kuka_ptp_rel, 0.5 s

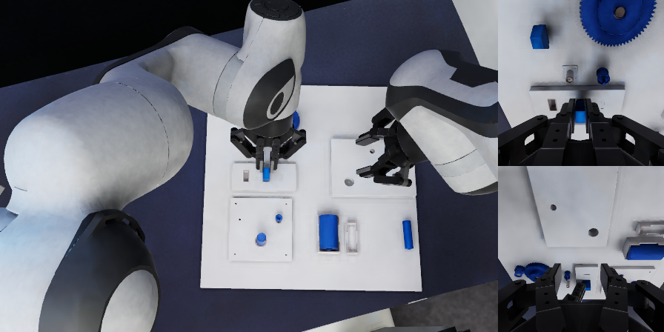R joints -29 -7 20 -160 59 143 4, 374 -244 115, 16 46 -87, -95 32 0, 44. L joints -7 40 -32 -106 16 118 -74, 429 -91 45, -35 12 -93, -31 -95 -1, 11. Camera 166 19 990, 27 -8 -96, -28 -96 0

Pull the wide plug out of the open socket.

R: GRIP(43.9)
L: PTP_REL {A1 0.22, A2 -5.86, A3 1.11, A4 -5.12, A5 -12.80, A6 6.58, A7 -17.70}
L: GRIP(0.0)
